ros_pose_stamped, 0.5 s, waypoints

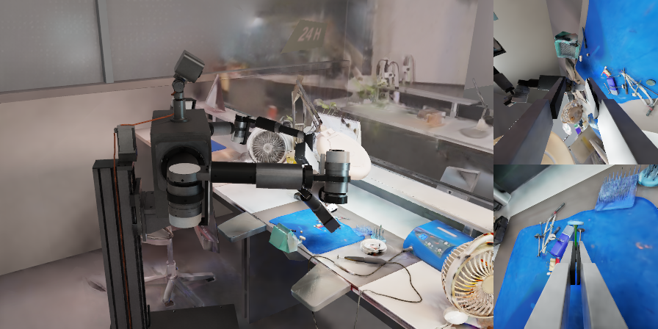R 611 8 49, 54 50 -67, 33 -87 -37, 1. L 548 154 145, -25 -82 -51, 52 33 -79, 24. Base. Camera 54 -1515 861, 14 93 -34, 99 -15 0
right_pose: {position: {x: 0.6107, y: 0.0083, z: 0.0492}, orientation: {x: -0.910, y: -0.097, z: -0.324, w: 0.240}}
right_gripper: {position: 0.0006}
left_pose: {position: {x: 0.5481, y: 0.1540, z: 0.1449}, orientation: {x: 0.302, y: 0.815, z: -0.494, w: 0.028}}
left_gripper: {position: 0.0240}
base: {forward: 0.0000, left: 0.0000, turn_left: 0.000}

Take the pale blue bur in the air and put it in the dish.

right_pose: {position: {x: 0.6945, y: -0.0899, z: 0.0427}, orientation: {x: -0.940, y: -0.075, z: -0.289, w: 0.163}}
right_gripper: {position: 0.0000}
left_pose: {position: {x: 0.5483, y: 0.1541, z: 0.1449}, orientation: {x: 0.304, y: 0.814, z: -0.493, w: 0.025}}
left_gripper: {position: 0.0216}
